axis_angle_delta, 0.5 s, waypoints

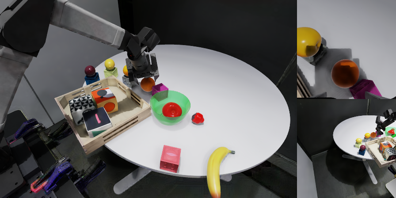R 543 -27 83, 55 33 -77, 70 -68 21, 74. Camera 126 -430 484, 55 52 -65, 68 -73 0

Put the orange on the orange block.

position: 3.5 2.3 -3.9; rotation: 0.14 -0.18 0.98 4.0
